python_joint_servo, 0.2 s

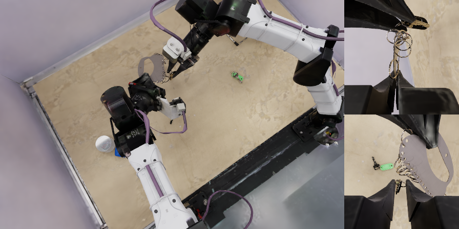R joints 34 135 140 -60 -48 -59, 398 93 201, -12 83 -55, 96 24 15, 18. L joints -5 86 60 -8 47 104, 421 165 215, 48 -78 -39, -40 20 -90, 2. Camera 159 252 809, 20 -14 -97, -55 -83 0
right.servo_j([0.592, 2.361, 2.444, -1.053, -0.845, -1.036])
right.gripper.move(0.018)
left.servo_j([-0.089, 1.504, 1.040, -0.139, 0.823, 1.819])
left.gripper.move(0.002)

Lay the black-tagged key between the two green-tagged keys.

right.servo_j([0.588, 2.351, 2.435, -1.052, -0.849, -1.039])
right.gripper.move(0.006)
left.servo_j([-0.085, 1.502, 1.039, -0.147, 0.816, 1.818])
left.gripper.move(0.000)
